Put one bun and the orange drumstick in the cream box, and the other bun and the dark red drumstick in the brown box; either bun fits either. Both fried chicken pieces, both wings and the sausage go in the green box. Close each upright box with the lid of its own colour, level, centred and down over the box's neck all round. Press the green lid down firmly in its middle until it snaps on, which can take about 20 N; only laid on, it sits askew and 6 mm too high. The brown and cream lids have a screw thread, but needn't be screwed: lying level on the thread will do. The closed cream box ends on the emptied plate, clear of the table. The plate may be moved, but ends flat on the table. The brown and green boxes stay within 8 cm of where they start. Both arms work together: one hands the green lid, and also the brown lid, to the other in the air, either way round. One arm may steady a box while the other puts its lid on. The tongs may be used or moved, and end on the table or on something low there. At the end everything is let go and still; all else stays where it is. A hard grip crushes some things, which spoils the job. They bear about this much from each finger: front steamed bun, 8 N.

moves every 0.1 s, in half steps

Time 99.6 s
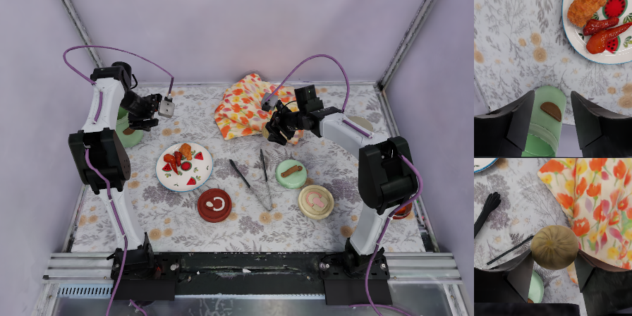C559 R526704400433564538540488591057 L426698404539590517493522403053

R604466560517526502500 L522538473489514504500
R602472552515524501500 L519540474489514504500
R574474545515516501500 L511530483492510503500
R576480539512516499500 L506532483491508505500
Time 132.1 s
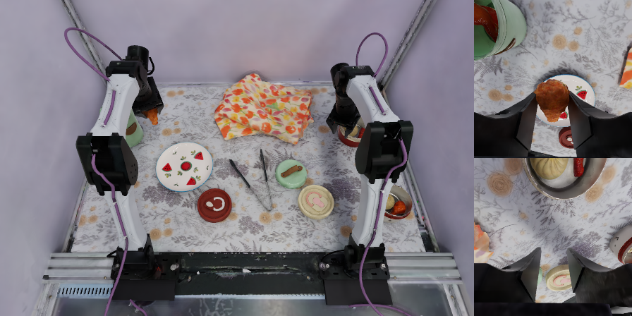C559 R584707398530595510579482441040 L424687409485589542592497538040

R406488432497526525500 L444408501513512500490
R404490433497526525500 L445426504511512501490
R407496435495526524500 L451448505507512499490
R406496441497526525500 L449468513505512498490
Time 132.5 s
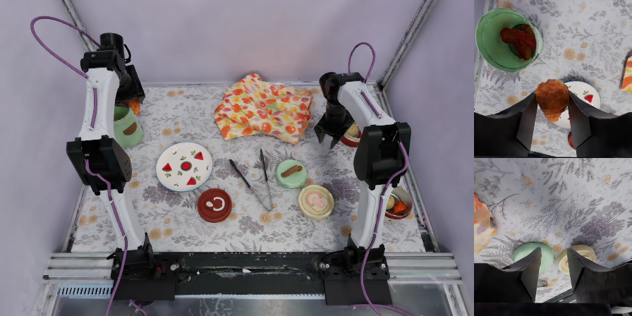C559 R571709389520598503574487435040 L412677412485586548593496537040

R406498445498526526500 L445476518505514498490
R407498448498524526500 L445476522507514499490
R412496453501524525500 L443484530512514499490
R420494459502522523500 L448492533512514499490
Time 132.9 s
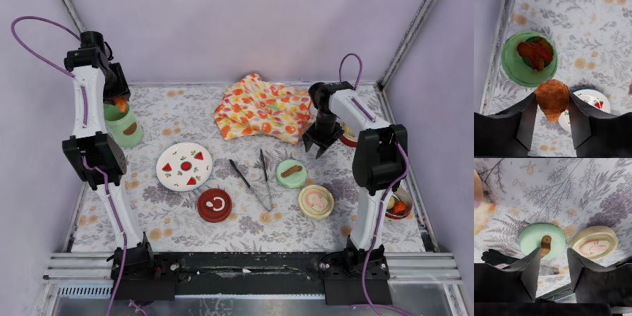C559 R559713382510600499569493428040 L401679415486586549594496535040

R429492463501520521500 L457498534513514500490
R446486474501516516500 L471488537516512499490
R460484481503514512500 L481484540518512500490
R470482483502510510500 L486480538520510501490
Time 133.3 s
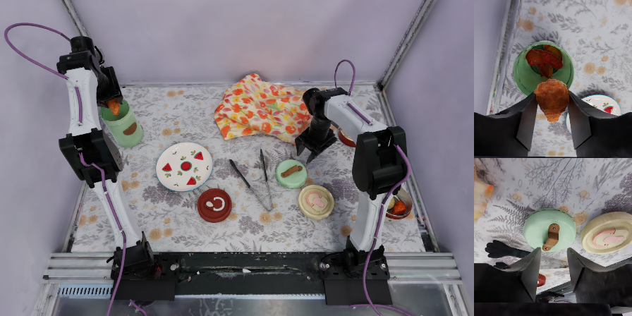C559 R553714379503600499565497424040 L394684417488587549595495532040

R476480481501508507500 L488478539520510501490
R477478484501506507500 L490478535520508501490
R477480482500506504500 L490482531516508499490
R480482481500504504500 L493484528513506500490
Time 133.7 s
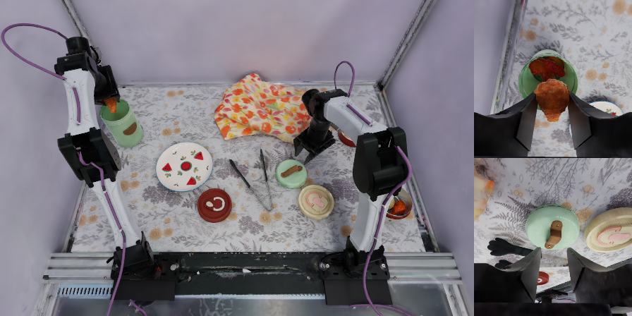C559 R551714379501600500563499423040 L391685420488585552595495531040

R485480481 L497486525512506499490
R488480483 L498482526513506500490
R489478486 L498474528515506501490
R489478486 L498468526518506500490
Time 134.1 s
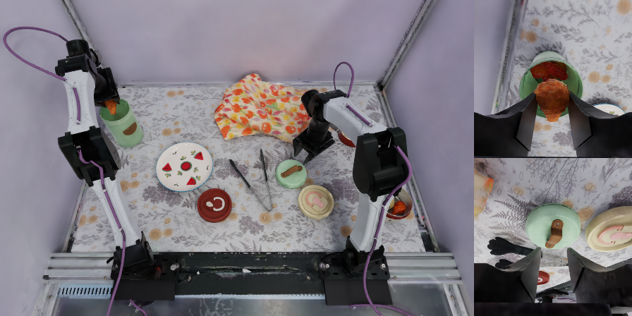C559 R550714379500600500563500422040 L389688421489585551595495530040

R490478484 L502468523515506501490
R492480485 L504468520515506501490
R495488488 L507468517513506500490
R501498489 L509470518513506500490
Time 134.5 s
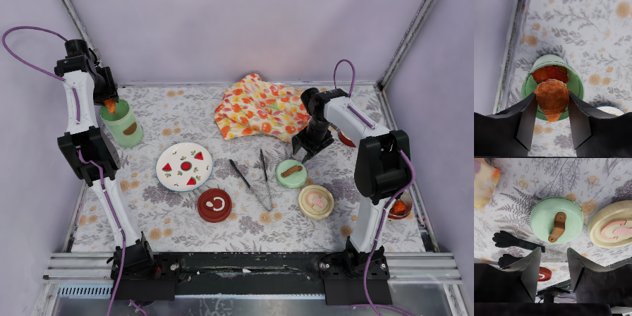C559 R549711378499600503562503422040 L388687422488584553595495529040

R503504490494502499500 L509470513512504499490
R504504493 L509470513512504499490
R502504496 L508472511510504498490
R503504499 L506474510509502500490
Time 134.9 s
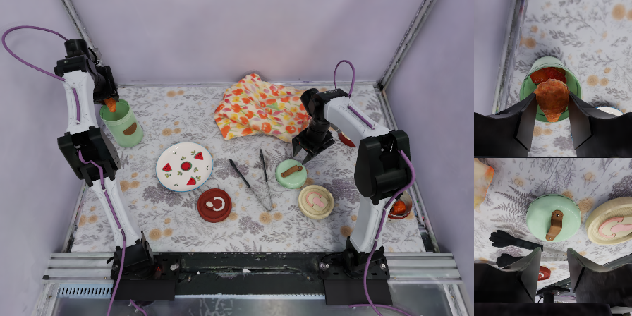C559 R549711377499600501562501422040 L389687423490583555596493528040

R501504503 L504476506508502502490
R501504503 L503480504506500501490
R501504503 L502484501
R501504503 L503486499
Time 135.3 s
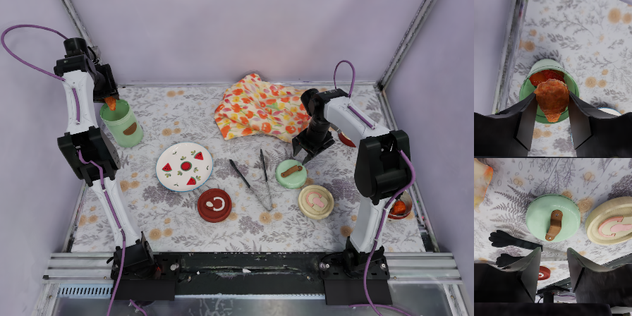C559 R549711377499600500562501422040 L389686424490582556596492528040

R501504503 L504486497
R501504503 L503486499
R501504503 L503486499
R501504503 L503486499
R501504503 L502490496
R501504503 L503494495
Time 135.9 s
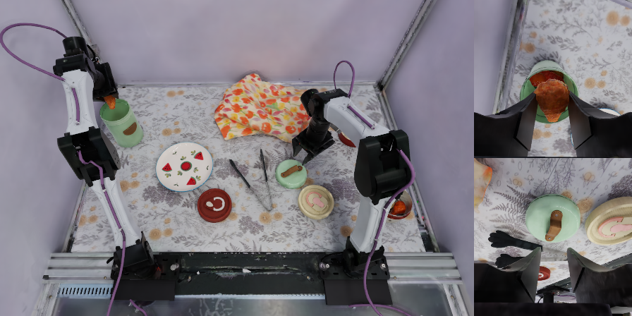C559 R549712377499600500562501422040 L389684425490581558596492527040

L503498495
L502502496
L502506496
L502510496
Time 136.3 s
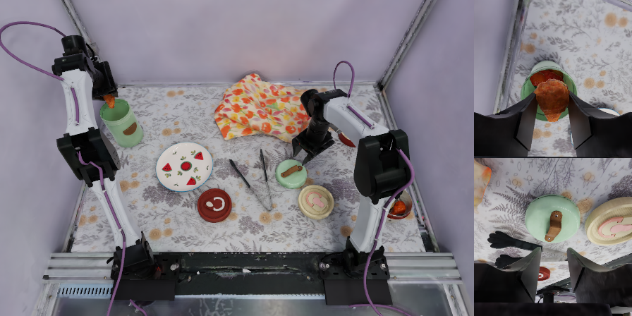C559 R549712377499600500562500421040 L389683425490581558596492527040

L502510496
L501510498
L499510497
R499504502501504498500 L500518496496500500490
R502508501500508500500 L500524496493500501490
R504522500500518500500 L501544494488500501490
R509534500500528500500 L497554496488500503490
R510548498498534499500 L495578496483500503490
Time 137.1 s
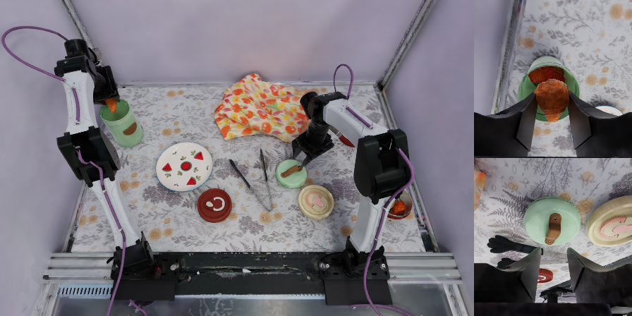C559 R549715376500600498557499418040 L390688423491584554596492528040

R513550502500538500500 L496590498481500506490
R510548507504532500500 L494588504485500508490
R507548508504524500500 L490590506485500508490
R505540509504516500500 L489580508488500507490
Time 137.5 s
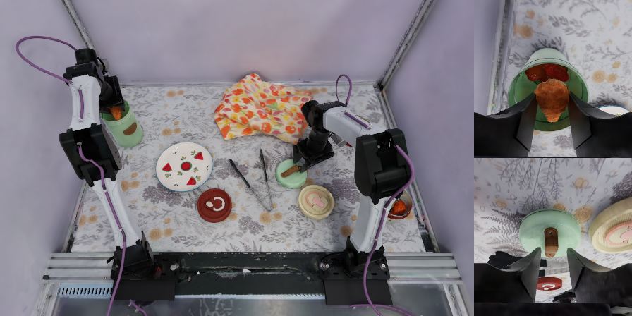C559 R550721375500600498547498412040 L391697421490587547596495528040

R504534511504510500500 L487570509489500508490
R505526507503508499500 L488564510490500506490
R505522503500506500500 L489560508491500505490
R506514501 L489554508492502503490
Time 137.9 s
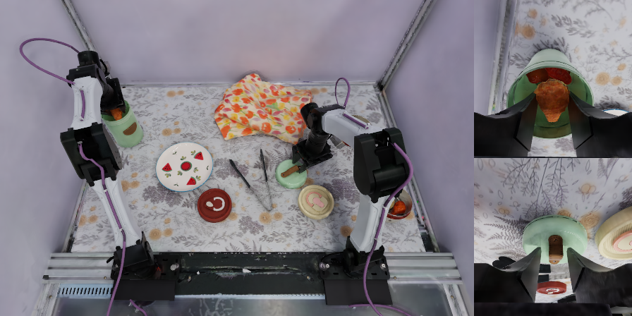C559 R550725377499600500544500410040 L390699421488588546596497529040

R507510499 L492550507492502503490
R507510495 L492548507492502503514
R507508495 L492548507492502503507
R507508495 L493542505492502503507
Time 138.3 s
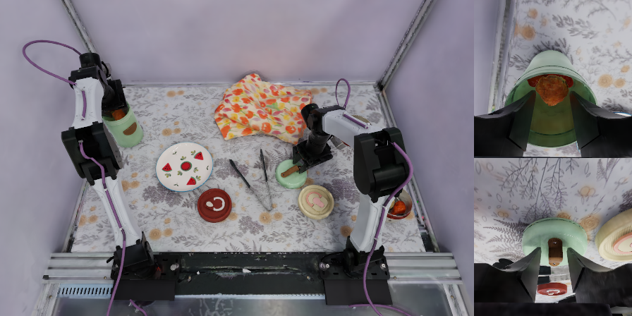C559 R550726377499600500544500410040 L390702422488588546596498529049

R504504497 L495528502495502502500
R503502499501502498460 L496500503
R500500500501500498460 L497482501
R500498500501500498475 L498458504504500502500
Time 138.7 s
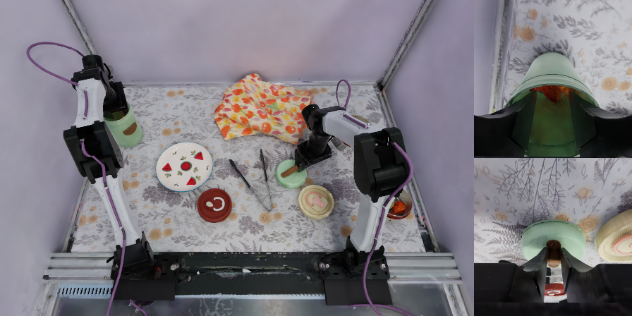C559 R551726376499600499542500409020 L389705423487589544596500528047

R500498500501500498481 L498432504508500502500
R500498500501500498481 L503408499513500504500
R500498500501500498481 L507390495518502504500
L510402489516502503500
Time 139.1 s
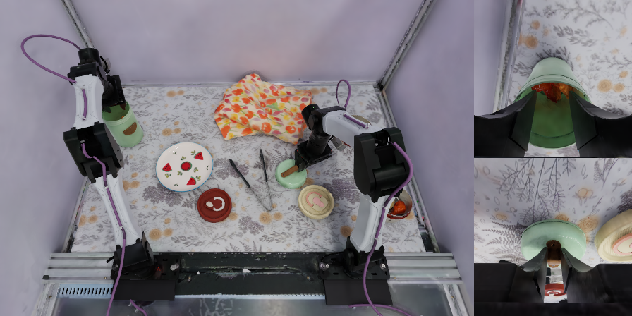C559 R551726376499600499542500409020 L389699425486587548596500528047

R500492504 L525390481522508504500
R499488506 L540370477534514508500
R498470513 L562370468542524509500
R498452519 L576372472553530510500
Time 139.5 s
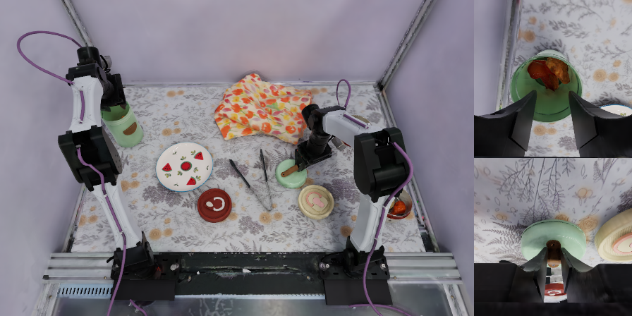C559 R551725377500600500542500409020 L394691419486583554597501522047

R506428519 L584384483557536510500
R514414511500496500490 L584394492558538508500
R516430499 L562412506548530506500
R522422495498494499490 L561416503545530504500
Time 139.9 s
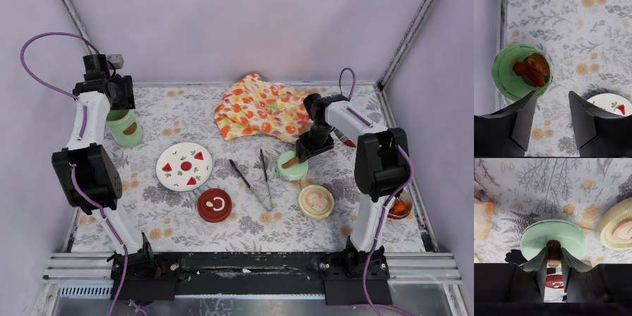C559 R551718380500600501541501409020 L405683414493573568600502508047

R530414493500492500490 L568416498543530503500
R527414495502490501490 L564426487538528503500
R521406499504490502490 L574416480539530501500
R512404495502488501490 L582410482540534500500
